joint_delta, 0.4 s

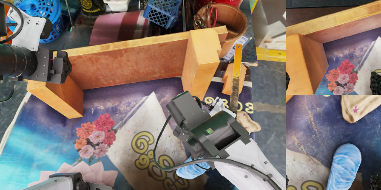R joints 41 73 57 -67 15 67, 197 -113 131, 25 -11 -96, -47 -88 -2, 93. L joints 12 77 100 -85 5 11, 274 272 316, 47 1 -88, -2 -100 -2, 94. Camera 49 -32 738, 38 16 -91, 17 -98 -10

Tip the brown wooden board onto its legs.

R448520672419503310501 L510498495503500499500
